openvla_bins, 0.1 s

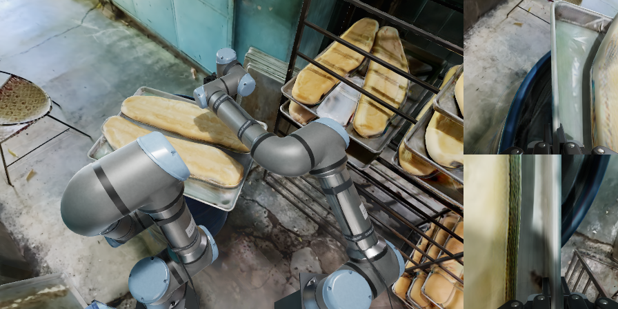R -27 -195 1302, -2 55 83, 36 -77 52, 13. L -404 79 1119, -49 0 87, 34 -92 19, 8. Camera 1063, 1 -52 -85

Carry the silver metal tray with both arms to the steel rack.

130 127 124 128 128 130 0 128 125 125 128 128 129 1
